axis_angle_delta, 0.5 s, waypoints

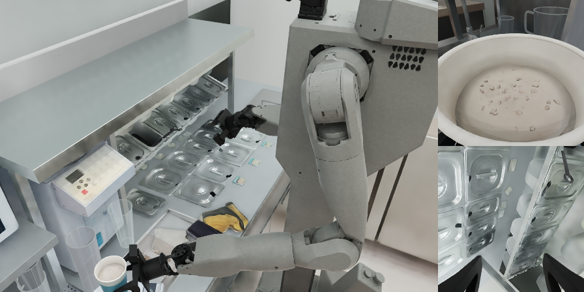R 430 -161 283, 73 -33 -60, 66 13 74, 58. L 485 517 133, 81 53 -24, 55 -84 0, 77. Camera -34 1020 1061, 30 -77 -56, -93 -36 0

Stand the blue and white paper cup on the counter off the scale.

right gripper: 6.0
left position: -13.8 -9.2 -0.8; rotation: -0.68 -0.73 0.07 0.3; gripper: 7.4
